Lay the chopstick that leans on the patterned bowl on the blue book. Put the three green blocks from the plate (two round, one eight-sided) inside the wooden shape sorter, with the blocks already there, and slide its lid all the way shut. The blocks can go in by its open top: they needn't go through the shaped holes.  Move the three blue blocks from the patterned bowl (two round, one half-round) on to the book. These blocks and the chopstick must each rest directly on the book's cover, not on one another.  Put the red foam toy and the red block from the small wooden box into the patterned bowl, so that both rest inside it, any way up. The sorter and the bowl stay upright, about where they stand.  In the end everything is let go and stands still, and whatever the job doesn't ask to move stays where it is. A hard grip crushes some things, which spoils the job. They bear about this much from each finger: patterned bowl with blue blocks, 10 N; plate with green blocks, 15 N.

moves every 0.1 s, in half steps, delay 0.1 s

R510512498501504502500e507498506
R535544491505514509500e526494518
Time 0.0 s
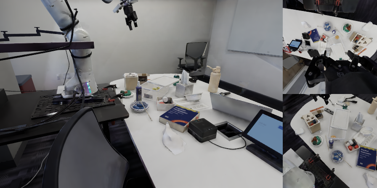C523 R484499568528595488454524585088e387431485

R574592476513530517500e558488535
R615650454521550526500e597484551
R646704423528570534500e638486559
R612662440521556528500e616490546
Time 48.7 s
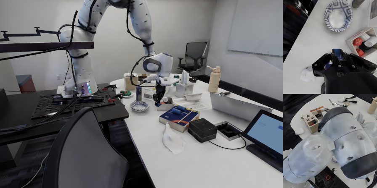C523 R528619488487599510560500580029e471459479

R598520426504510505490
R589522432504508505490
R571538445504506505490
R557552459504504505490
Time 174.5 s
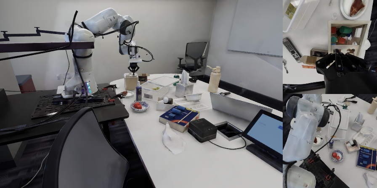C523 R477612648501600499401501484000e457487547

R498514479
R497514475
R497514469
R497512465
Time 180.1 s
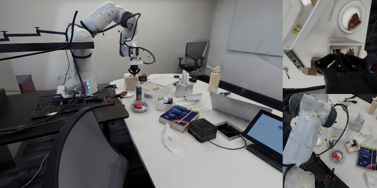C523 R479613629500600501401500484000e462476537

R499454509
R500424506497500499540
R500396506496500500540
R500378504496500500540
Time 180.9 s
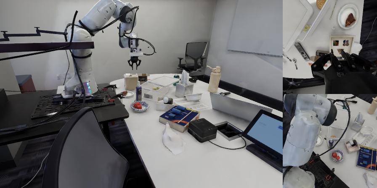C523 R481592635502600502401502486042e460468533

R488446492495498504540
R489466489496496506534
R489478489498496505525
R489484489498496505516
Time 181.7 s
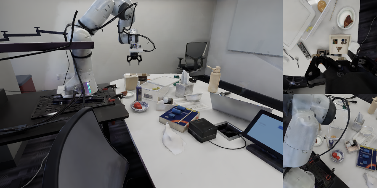C523 R480585635501600501401501486089e458464531

R493488492
R495492493
R496498495
R497502497
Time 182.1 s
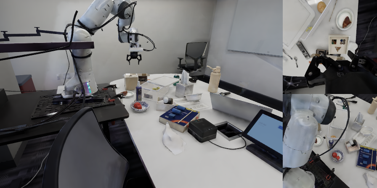C523 R479583635500600500401500484089e457463531

R499504498
hold
hold
hold
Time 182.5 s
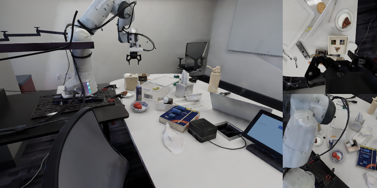C523 R479583634500600500401500484089e457462531

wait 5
R500500504
R500500504
R500500504
R500500504
R500500504
R500500504
hold
hold
hold
hold
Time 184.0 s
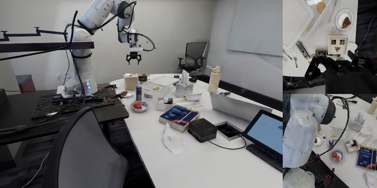C523 R479583634500600500401500484089e457462531

hold
hold
hold
hold
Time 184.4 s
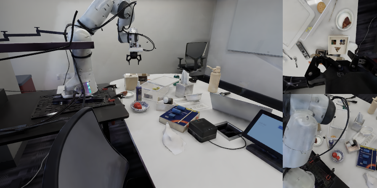C523 R479583634500600500401500484089e457462531

hold
hold
hold
hold
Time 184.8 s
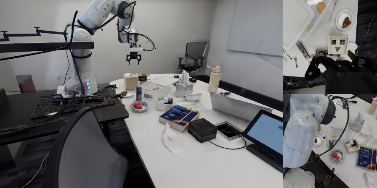C523 R479583634500600500401500484089e457462531

done
